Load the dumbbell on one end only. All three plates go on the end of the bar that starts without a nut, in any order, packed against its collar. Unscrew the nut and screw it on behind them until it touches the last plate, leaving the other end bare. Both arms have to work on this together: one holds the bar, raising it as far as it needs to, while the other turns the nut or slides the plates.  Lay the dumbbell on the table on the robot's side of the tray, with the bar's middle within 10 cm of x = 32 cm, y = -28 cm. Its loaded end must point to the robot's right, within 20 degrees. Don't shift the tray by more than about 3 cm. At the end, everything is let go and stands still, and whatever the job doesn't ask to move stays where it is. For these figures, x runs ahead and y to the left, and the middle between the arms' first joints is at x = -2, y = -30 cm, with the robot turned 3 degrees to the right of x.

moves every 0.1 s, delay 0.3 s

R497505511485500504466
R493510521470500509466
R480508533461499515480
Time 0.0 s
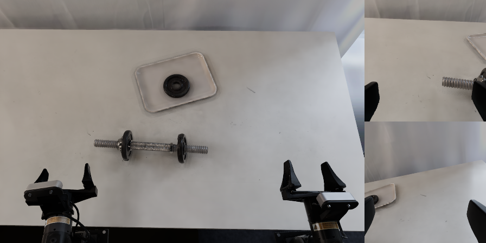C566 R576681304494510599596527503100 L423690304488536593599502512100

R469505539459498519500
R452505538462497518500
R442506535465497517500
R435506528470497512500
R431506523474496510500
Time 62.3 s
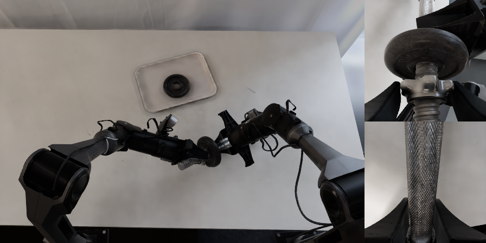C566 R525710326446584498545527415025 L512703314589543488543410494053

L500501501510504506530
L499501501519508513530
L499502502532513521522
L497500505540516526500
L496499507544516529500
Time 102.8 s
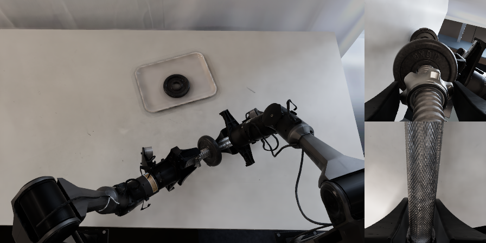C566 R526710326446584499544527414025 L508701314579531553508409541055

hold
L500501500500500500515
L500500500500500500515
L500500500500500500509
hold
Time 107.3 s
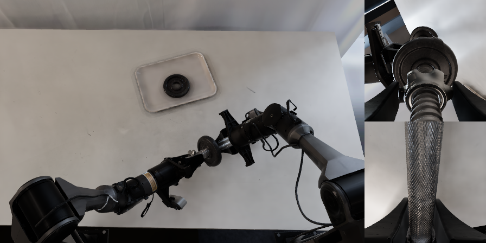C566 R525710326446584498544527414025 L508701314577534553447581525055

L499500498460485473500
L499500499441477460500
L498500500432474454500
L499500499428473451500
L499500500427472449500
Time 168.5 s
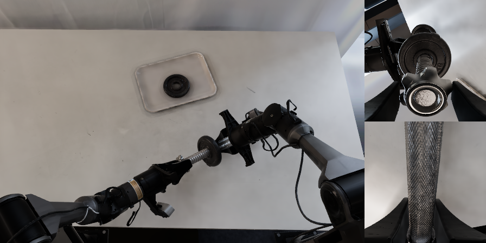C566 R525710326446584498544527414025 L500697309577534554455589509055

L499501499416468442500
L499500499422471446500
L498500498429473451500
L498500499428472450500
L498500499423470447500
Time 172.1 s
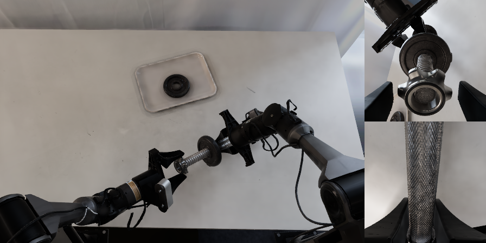C566 R525710326446584498544527414025 L499698308578535552489589456069

L501498502527510518500
L501497502509502505500
L501497502
L501497501
L501497501
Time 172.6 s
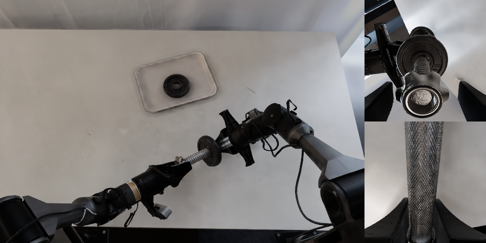C566 R525710326446584498544527414025 L499698308577535553446580526069

L501498501
hold
hold
hold
hold
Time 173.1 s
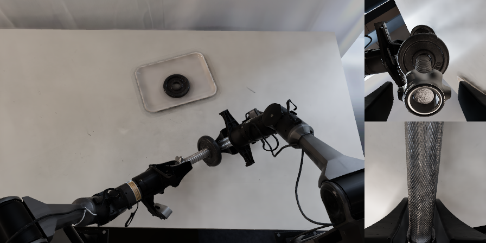C566 R525710326446584498544527414025 L499697308577534554446580526069

L500500500500500500495
L500500500500500500495
L500500500500500500492
L500500500500500500492
L500500500500500500492
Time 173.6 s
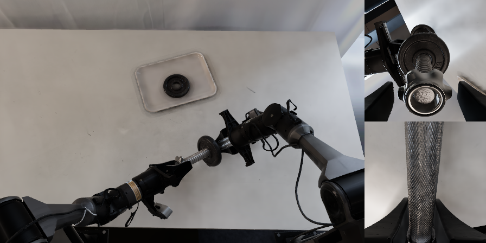C566 R525710326446584498544527414025 L499697308577534554446580526066

L500500500500500500492
L500500500500500500492
L500501500499500500492
L500501500499500500495
L499501500499500500495
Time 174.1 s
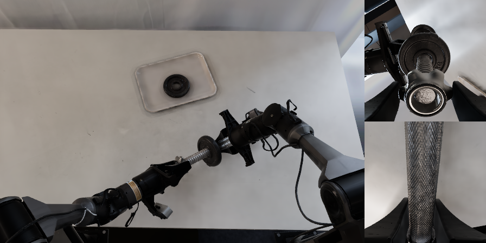C566 R525710326446584498544527414025 L499697308577534554446580527056

L499500500480493486506
L498500499460485473500
L499500499441478459500
L499500499432475453500
L499500499428473449500
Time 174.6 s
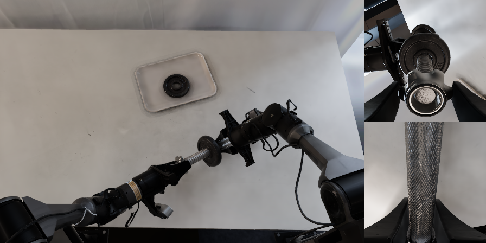C566 R525710326446584498544527414025 L499697308577534554454588509055

L500500499426473448500
L500500499426472448500
L500500499426472448500
L498500499430473451500
L497500499434475453500
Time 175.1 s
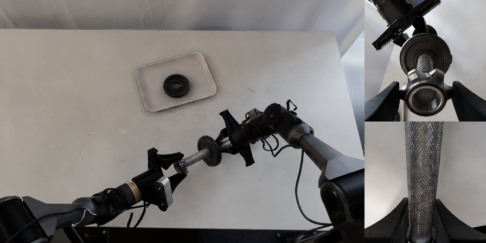C566 R526710326446584498544527414025 L499697308579535551526557422056

L498500498433474453500
L498500498430473451500
L498501499427472449500
L498501499426472449500
L499501499426472449500
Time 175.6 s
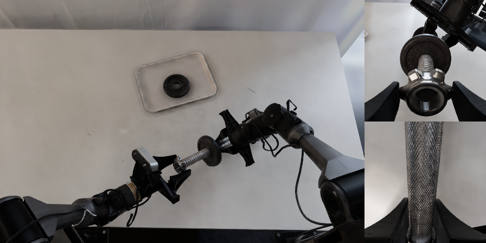C566 R525710326446584498544526414025 L498697308580532551560447440056

L499501499426472449500
L497500497450481466500
L494499496474490482500
L493498495492497495500
L492497494
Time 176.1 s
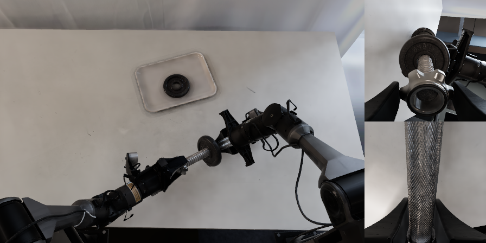C566 R525710326446584498544526414025 L498697308579530553509408539056

L494497496
L497497498
L499497499
L499497499
L500497498
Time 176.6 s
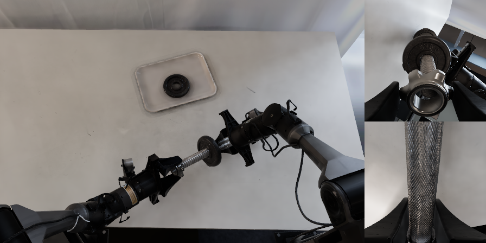C566 R525710326446584498544526414025 L496697306578532553504412547056

L500497498
L500497499
L500497500
L501497500
L501497500
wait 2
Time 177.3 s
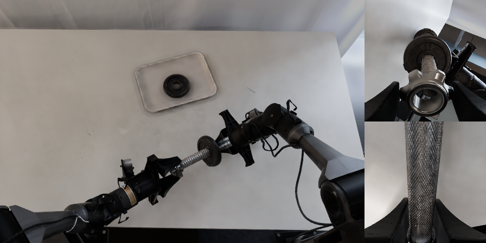C566 R525710326446584498544526414025 L496697306579531553504412547056

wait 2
L494498496
L489496493
L482496492511503512500
L477500493521506525500
L470505500528506537500
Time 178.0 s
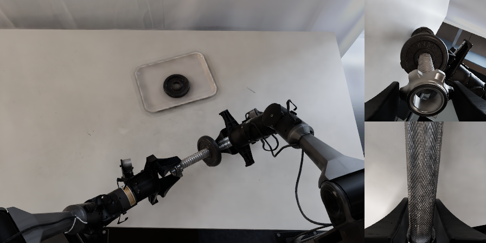C566 R525710326446584498544526414025 L495696305579529554503411545056

L464509507528505543500
L459514516523504547500
L458516521518503548500
L459521524509506550500
L460525525503508551500
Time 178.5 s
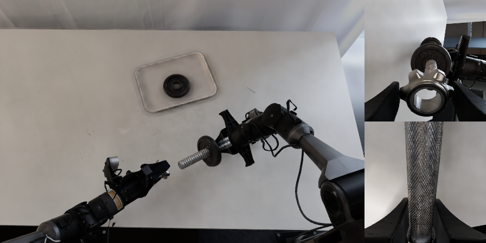C566 R525710326446584498544527414025 L482695306569542560545411510056

L464529523494510548500
L475524515492509534500
L476529513486511533500
L478537512479515532500
L478545513473519535500
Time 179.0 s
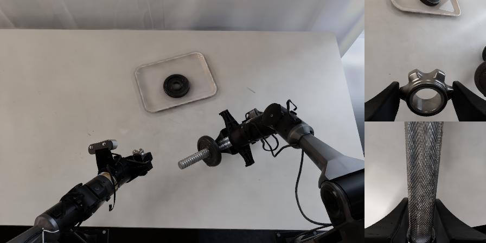C566 R525710326446584498544527414025 L467703316538573557590456496056

L482551508467524532500
L485555502463526528500
L489548497467524520500
L493540493471519514500
L496528492481510507500
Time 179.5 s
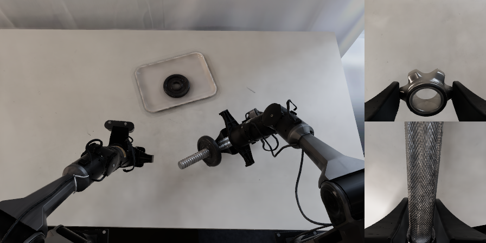C566 R525710326446584498544527414025 L460720322511597522597494476056

L498520492489504503500
L499514492494500501500
L499512493496498501500
L499509494496498501500
L499507493496498501500
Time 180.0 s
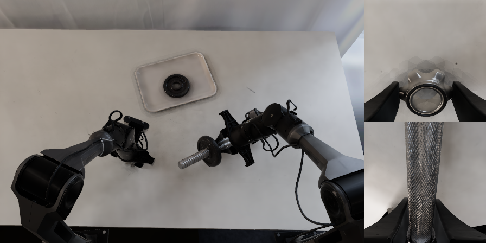C566 R525710326446584498544527414025 L459731322501600499592498460055

L499505492496498501500
L499504492496498501500
L498503492496498501500
L498503492496498501500
L498503493496498501500
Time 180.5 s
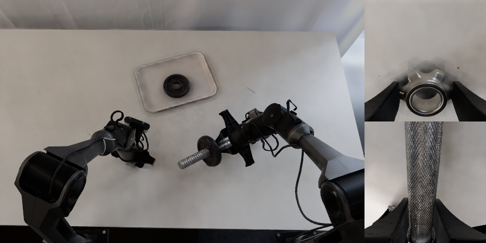C566 R525710326446584498544527414025 L459732322501600499592498460055

L499502494497498501500
L499501495
L499500497
L499500498
L499500498
L499500498
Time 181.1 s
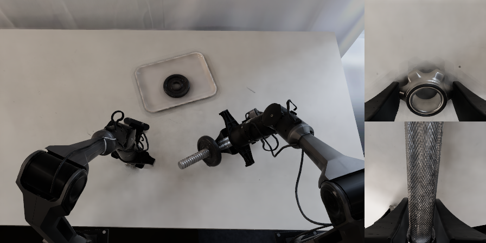C566 R525710326446584498544527414025 L458733321501600498593498462055

hold
hold
hold
hold
L500499501500501499540
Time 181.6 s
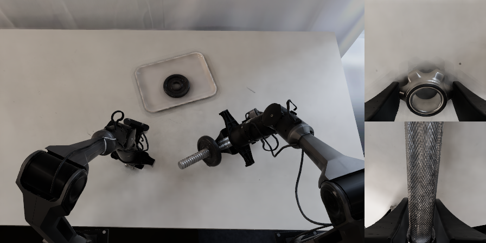C566 R525710326446584498544527414025 L458733321500600496593498462055

L501498501500501499540
L501487501500500500532
L501476501500500500512
L504455502508498492500
L508439505515496484500
